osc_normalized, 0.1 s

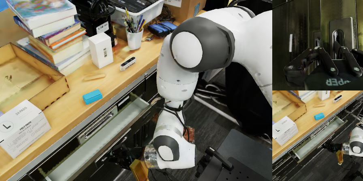R 514 141 114, 77 50 -40, 46 0 89, 28. Camera 165 355 935, 47 -50 -73, -73 -69 0

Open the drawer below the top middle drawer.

[-0.053, 0.001, 0.066, 0.008, 0.022, 0.017, 0.36]
